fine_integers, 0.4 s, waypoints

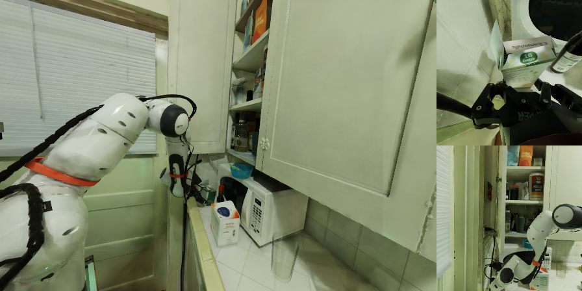R 632 244 33, 76 -18 -63, -31 -95 -10, 75. Camera 54 -409 515, 71 69 -13, 70 -71 7
63186,24420,3263,27518,-5038,13394,7506

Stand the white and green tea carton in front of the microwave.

64501,25150,2888,27199,-5000,14049,3781
